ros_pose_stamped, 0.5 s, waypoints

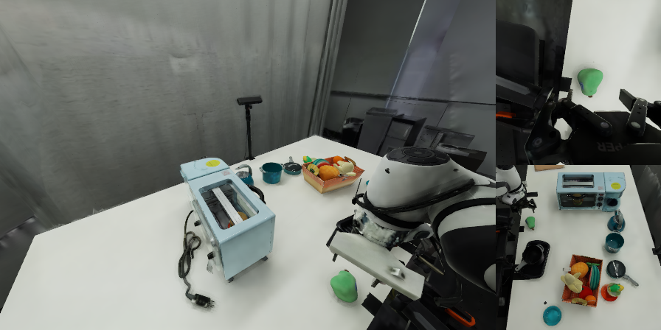R 321 206 114, 0 0 -100, 98 19 0, 89. Camera 284 561 587, 70 -50 -51, -59 -81 -2
pose: {position: {x: 0.3209, y: 0.2062, z: 0.1139}, orientation: {x: 0.636, y: 0.771, z: 0.001, w: 0.001}}
gripper: {position: 0.0886}

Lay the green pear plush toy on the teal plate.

pose: {position: {x: 0.3203, y: 0.2074, z: 0.0610}, orientation: {x: 0.639, y: 0.770, z: 0.001, w: 0.000}}
